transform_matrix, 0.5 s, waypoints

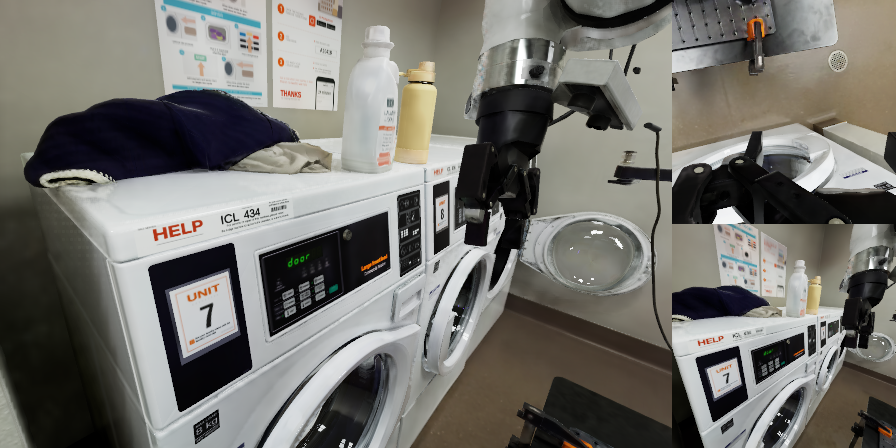R 288 61 -6, -16 29 -95, 21 95 25, 85. Camera 207 445 136, 60 -73 -34, -76 -65 6
matrix: -0.965 0.210 -0.159 0.288 0.159 0.945 0.285 0.061 0.210 0.250 -0.945 -0.006; gripper: 0.085

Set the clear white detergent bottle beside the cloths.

matrix: -0.913 0.211 0.349 0.419 0.243 0.969 0.051 -0.045 -0.327 0.131 -0.936 0.136
